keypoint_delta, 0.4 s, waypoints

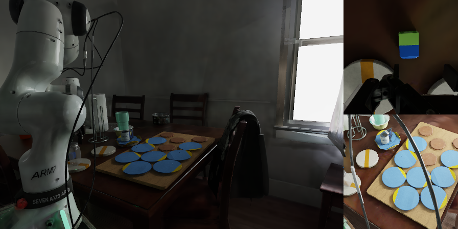R -517 367 1032, -5 100 -4, 25 5 97, 67. Camera 437, -1 21 98, 100 4 0

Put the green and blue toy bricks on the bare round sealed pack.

R475496484516504511505496505
